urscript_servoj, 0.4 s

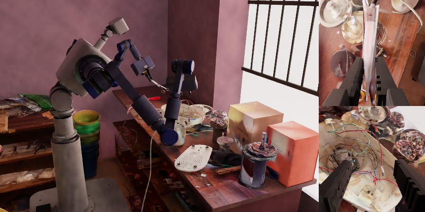R joints -16 59 87 -128 65 104 -15, 490 -247 348, 49 51 -71, 82 -55 18, 39. L joints -10 71 -46 -118 -57 102 0, 452 200 322, 37 -42 -83, -91 -35 -24, 10. Camera -243 -1652 849, 36 87 -34, 93 -38 0
servoj([-0.2710, 1.0241, 1.5126, -2.2375, 1.1390, 1.8160, -0.2663]) # right
rq_move(135) # right
servoj([-0.1760, 1.2458, -0.8079, -2.0602, -1.0005, 1.7880, -0.0057]) # left
rq_move(224) # left

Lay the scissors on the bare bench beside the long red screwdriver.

servoj([-0.4929, 0.8803, 1.8203, -2.2609, 1.1681, 1.7592, -0.1340]) # right
servoj([0.2182, 1.0417, -0.9140, -2.1998, -0.6693, 1.5852, -0.2061]) # left
rq_move(255) # left
